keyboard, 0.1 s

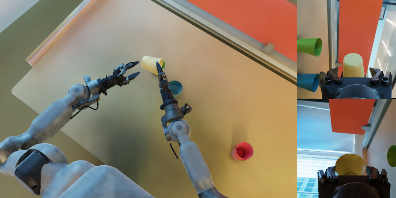R 42 1092 530, -27 3 96, 9 100 -1, 75. L -46 1094 528, 86 5 50, -2 -99 14, 83. Camera 1322, 0 94 33, 100 0 0

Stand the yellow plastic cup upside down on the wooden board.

R> x16 L> d10 f1 w6 l1 x1
